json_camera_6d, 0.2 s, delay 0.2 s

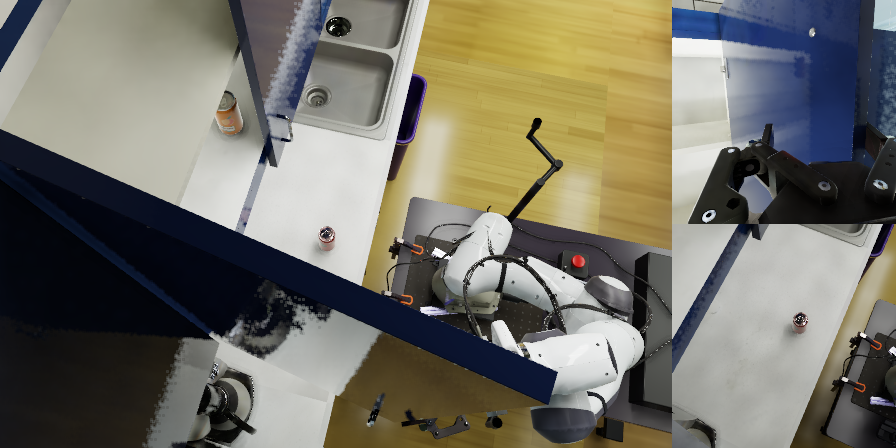R 96 278 850, -97 21 9, 16 92 -36, 88. Camera 1711, 0 -37 -93
{"arm": {"position": [0.096, 0.278, 0.850], "rotation": [0.158, 0.338, 0.928, 0.160, 0.918, -0.362], "gripper": 0.088}}

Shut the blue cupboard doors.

{"arm": {"position": [0.131, 0.151, 0.901], "rotation": [0.151, 0.348, 0.925, 0.105, 0.925, -0.365], "gripper": 0.088}}
